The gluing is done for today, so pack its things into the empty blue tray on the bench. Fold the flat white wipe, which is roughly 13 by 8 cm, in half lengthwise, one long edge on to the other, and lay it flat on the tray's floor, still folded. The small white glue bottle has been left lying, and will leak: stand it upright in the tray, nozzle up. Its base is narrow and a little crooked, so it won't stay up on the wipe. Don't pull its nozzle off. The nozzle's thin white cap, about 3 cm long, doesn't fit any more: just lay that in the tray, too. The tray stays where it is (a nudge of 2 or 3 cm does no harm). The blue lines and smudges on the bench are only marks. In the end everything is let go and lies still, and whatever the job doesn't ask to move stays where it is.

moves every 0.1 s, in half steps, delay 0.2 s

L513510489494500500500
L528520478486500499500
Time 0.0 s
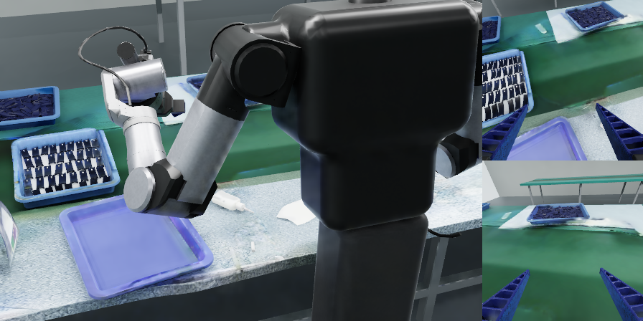C530 R561686646457527586590503544104e617650525 L446657581499560580600499502103e466642472

L556540456474500498485
L573554441468498500485
L585560434464500499481
L592562431460500497488
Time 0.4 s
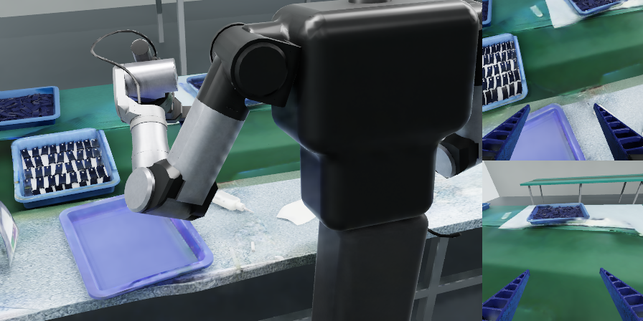C530 R561686646457527586590503544104e617650525 L453663575498570571600499504094e467643471

L592560431460500499482
L591558433462500499487e491498515
L591560433462500497482e485494519
L586562430460502499488
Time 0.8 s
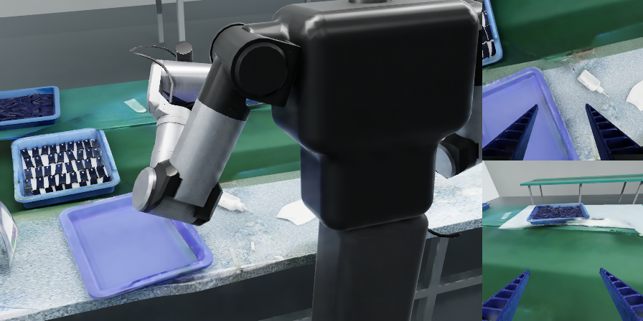C530 R561686646457527586590503544104e617650525 L471676560498588548600499507070e469644473

L588562430460502499482
L590562431460500497487e433460561
L578568430460502501483e459472565
L575574434462502501488
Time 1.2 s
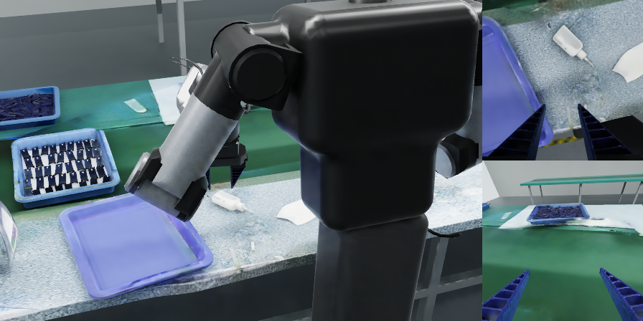C530 R561686646457527586590503544104e617650525 L490689545500598521600498510047e465643479

L558580450476502500494
L539582467492502499500e504504498
L522562476e490494497
L507542485
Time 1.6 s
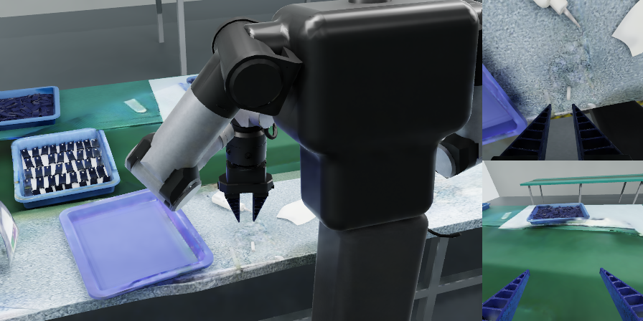C530 R561686646457527586590503544104e617650525 L503705534500600501600500509033e463641487

L502520496
L500506496
hold
hold
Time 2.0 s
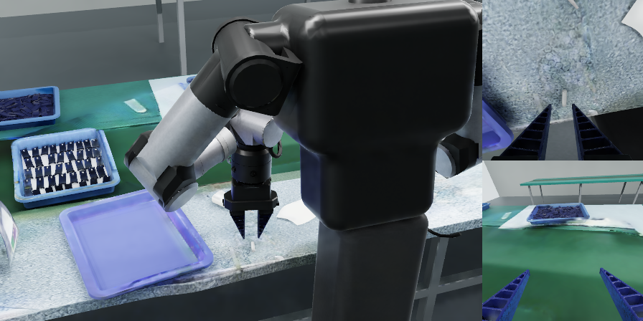C530 R561686646457527586590503544104e617650525 L505712531500600500600500509033e462641487

L504504500
L504508500500502500500
L504510498500504500500
L504510500e487490515
L504510500e485486519
L496510502
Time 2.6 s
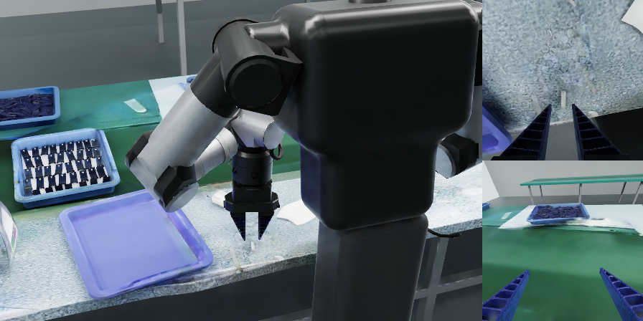C530 R561686646457527586590503544104e617650525 L506714531500600500600500508033e462641487

L498510500
L498510500
L500510500
L500510500e489492511
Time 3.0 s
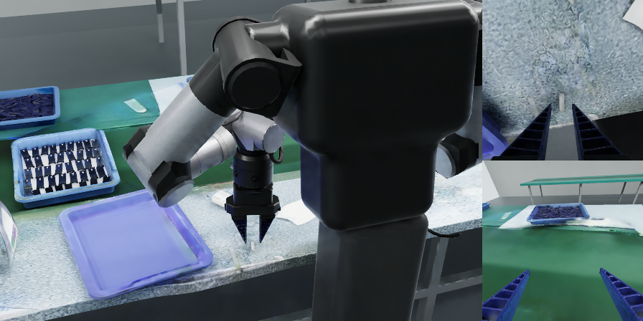C530 R561686646457527586590503544104e617650525 L506716531500600500600500508033e461639489

L502510498e489490513
L496508502
L498510500
L498510500
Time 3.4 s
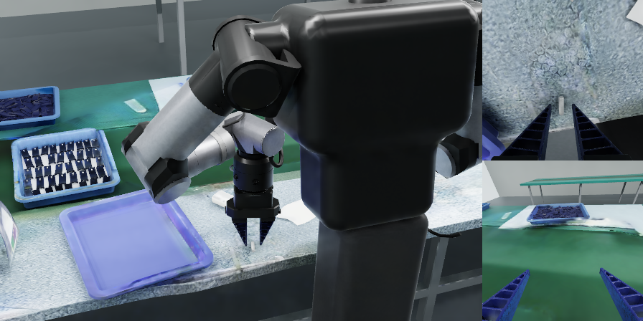C530 R561686646457527586590503544104e617650525 L506717531500600500600500507033e460639490

L498510500
L500510500
L500500500
hold
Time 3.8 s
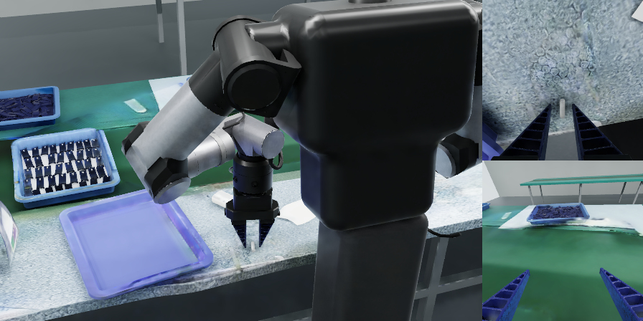C530 R561686646457527586590503544104e617650525 L506719531500600500600500507033e460639490

L500500500
L500498500
L500496500
L500496500
hold
L498496500
L498496500502502500500
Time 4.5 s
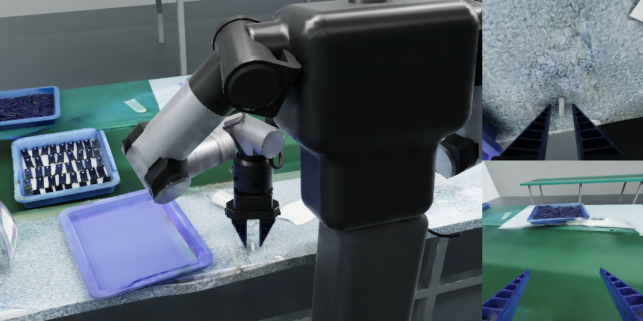C530 R561686646457527586590503544104e617650525 L506718531500600500600500507033e460639490

L498496502502502500467
L498498500500500500467
L500500498500500500482
L500500500500500500495
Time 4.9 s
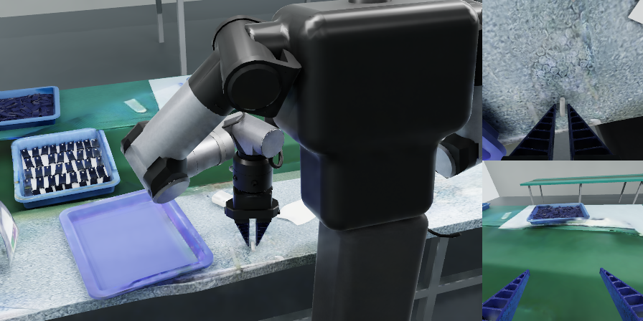C530 R561686646457527586590503544104e617650525 L506718531500600500600500507013e459638490

L498500500500500500495
L500500498500500500495
L500482500
L500466500
L500462504
L500466504e482482523
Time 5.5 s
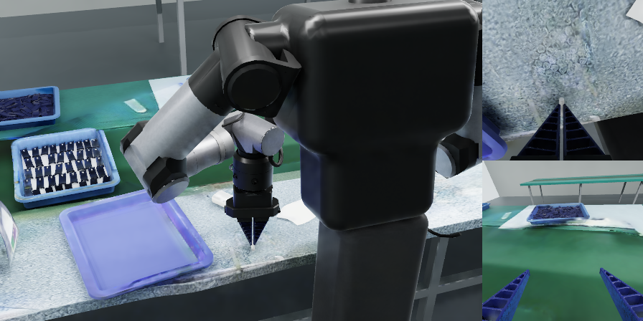C530 R561686646457527586590503544104e617650525 L506716531500600500600500507006e459638491

L500480502e484484521
L500494502
hold
hold
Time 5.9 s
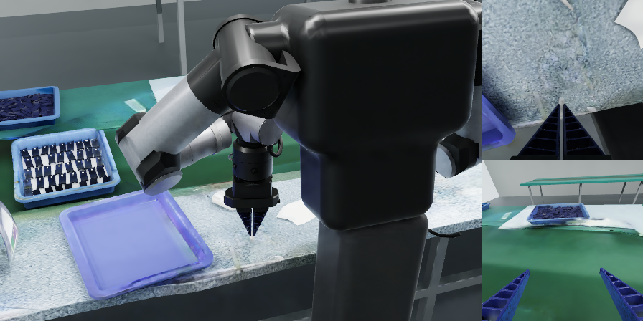C530 R561686646457527586590503544104e617650525 L506710531500600500600500507006e456635493

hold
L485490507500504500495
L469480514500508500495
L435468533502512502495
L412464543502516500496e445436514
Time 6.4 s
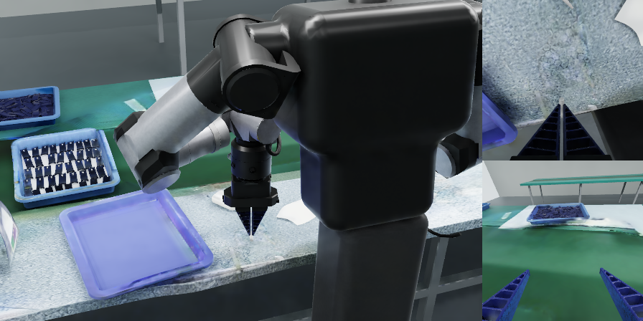C530 R561686646457527586590503544104e617650525 L504709531500600500600500505006e454633493

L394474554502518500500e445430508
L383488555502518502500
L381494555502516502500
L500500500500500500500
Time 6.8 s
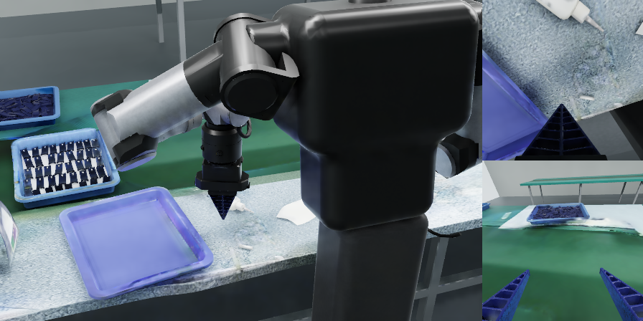C530 R561686646457527586590503544104e617650525 L486704540501600500600499491000e445623495

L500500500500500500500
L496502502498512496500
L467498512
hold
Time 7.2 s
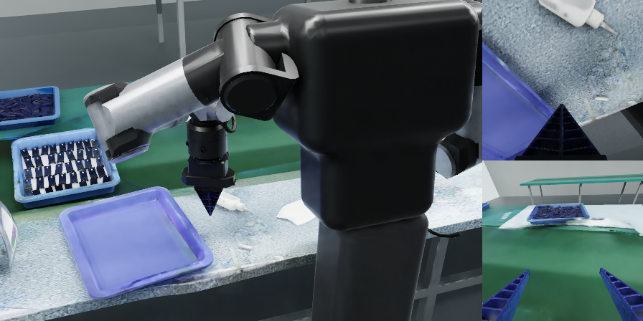C530 R561686646457527586590503544104e617650525 L479703543501600500599499485000e443619494

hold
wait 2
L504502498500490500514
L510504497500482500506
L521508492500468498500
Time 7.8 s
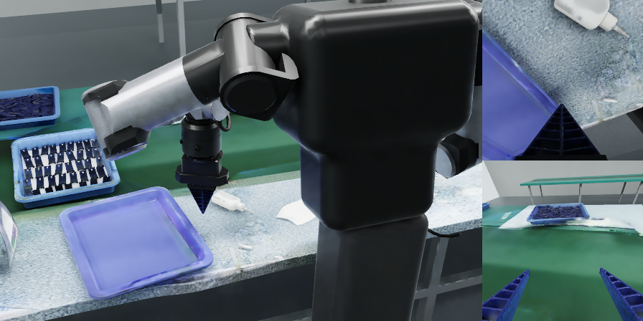C530 R561686646457527586590503544104e617650525 L477703544500600500599500487002e442618494

L525510486500456498500
L527512482498450500507
L531512482498448500508
L533512484500448500510
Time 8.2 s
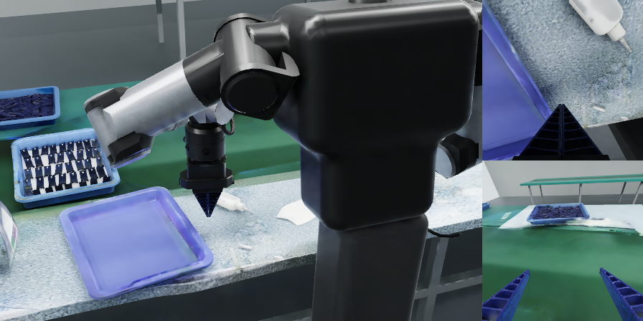C530 R561686646457527586590503544104e617650525 L481705542501600500599499514004e444621492

L531512482500448500506
L531510482498448498507
L531510482498446498505
L529512484500446500508
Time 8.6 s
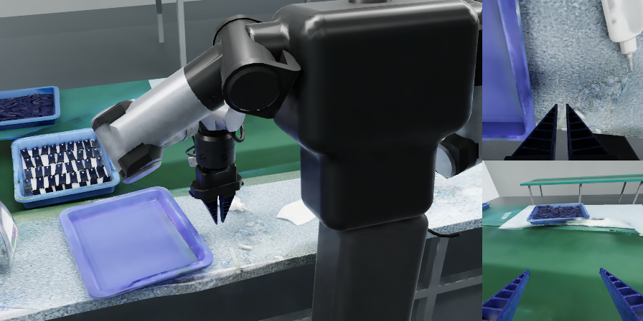C530 R561686646457527586590503544104e617650525 L487707538500600500585500552016e448627489

L529512482500448500506
L527510484498448498507
L525510486498448498505
L519508489500456500506
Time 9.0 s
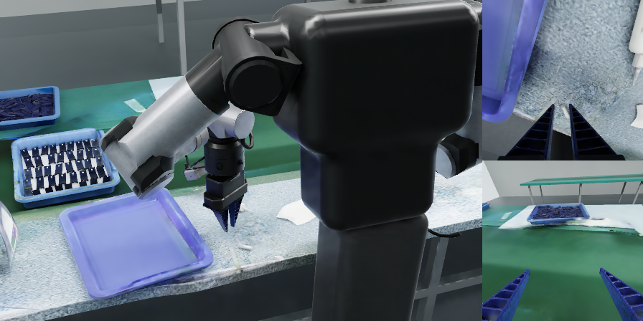C530 R561686646457527586590503544104e617650525 L493710535500600500557500582025e453633485

L517506489500466500500
L523510486500480500500e506506498
L533514483498492500500e506504502
L531516484
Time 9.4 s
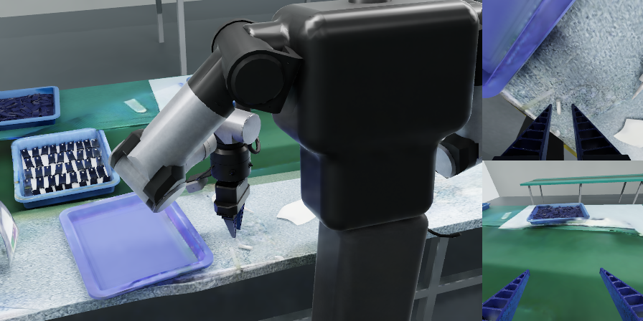C530 R561686646457527586590503544104e617650525 L497711533501600500530499595031e457637481

L529516486
L515512489
L506504494
hold
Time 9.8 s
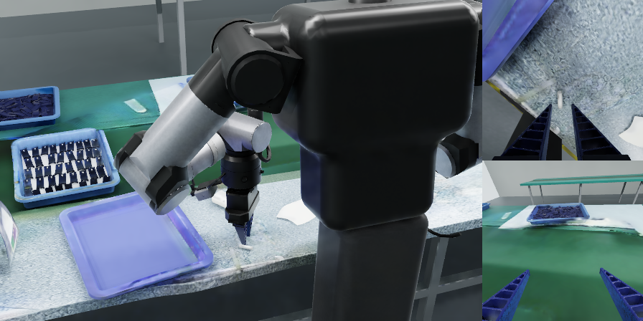C530 R561686646457527586590503544104e617650525 L502714530500600500529500596032e459639481

hold
L502508498
L500516498
L502518496
L502516498
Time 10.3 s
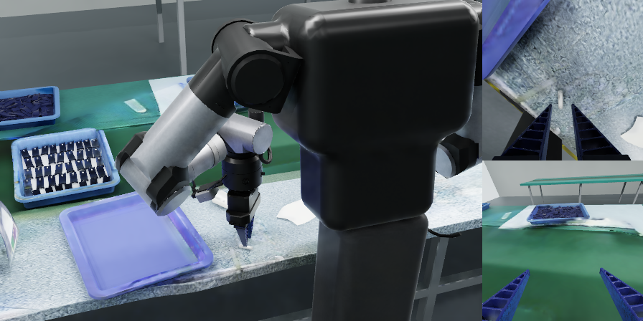C530 R561686646457527586590503544104e617650525 L502715530500600500528500596032e459639481

L502508498500500500469
L500504498500500500469
L502502498500500500483
L502500498500500500495
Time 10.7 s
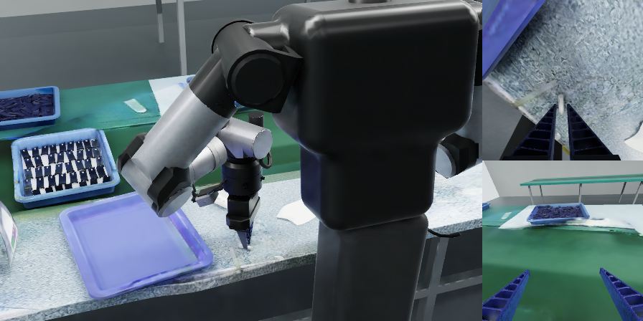C530 R561686646457527586590503544104e617650525 L502718530500600500528500596012e460639480

L502500498500500500495
L502500498500500500495
L502484500
L500466500
L498460504e479484514
L496466504e477482516
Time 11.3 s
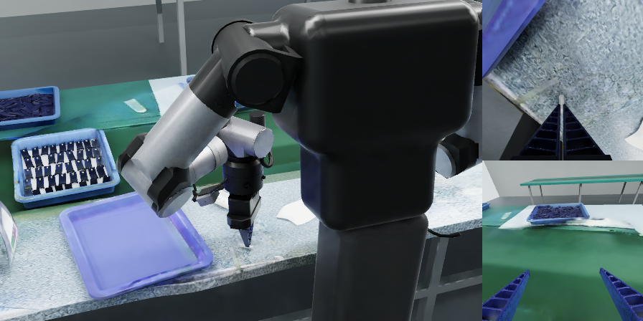C530 R561686646457527586590503544104e617650525 L503716529500600500528500596006e460639480

L498482502
L498494502
hold
hold
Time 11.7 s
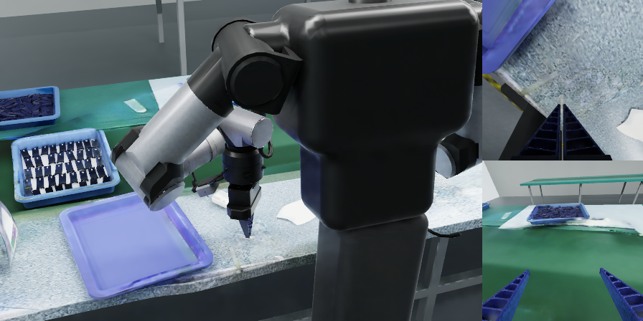C530 R561686646457527586590503544104e617650525 L503711530501600500528500596006e457637482

hold
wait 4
L483488509500510500495
L467476516500518500495
L437468535502528500495
